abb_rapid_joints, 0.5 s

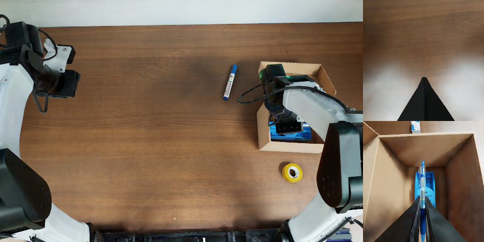R joints 3 110 69 -53 35 100, 326 -322 70, -2 -57 -82, -100 8 -3, 9. L joints 13 105 89 -56 6 18, 411 324 163, 31 -4 -95, -11 -99 1, 0. Camera 70 29 791, 35 -2 -94, -2 -100 1
T_ROB_R: MoveAbsJ [3.3,109.5,68.7,-53.3,34.8,100.4], vmax, fine, tool0;
T_ROB_R: g_MoveTo 9.2;
T_ROB_L: MoveAbsJ [12.6,105.0,89.2,-56.2,6.4,18.4], vmax, fine, tool0;
T_ROB_L: g_MoveTo 0.0;

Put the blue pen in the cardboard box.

T_ROB_R: MoveAbsJ [3.1,112.6,67.4,-51.5,34.4,100.0], vmax, fine, tool0;
T_ROB_R: g_MoveTo 0.0;
